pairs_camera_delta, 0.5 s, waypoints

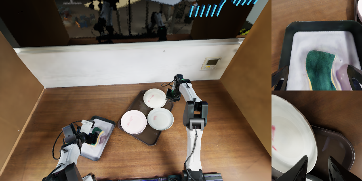R 249 68 1022, -22 45 86, 91 42 2, 31. L -274 258 842, 23 -8 97, 95 25 -20, 86. Camera 889, -1 -65 -76

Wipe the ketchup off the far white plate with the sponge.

R: position x=-5 y=+12 z=+17 rotation rx=-0.4 ry=-0.3 rz=-0.1 grip=-1 | L: position x=+6 y=+35 z=+27 rotation rx=-1.6 ry=+1.3 rz=+0.2 grip=-1
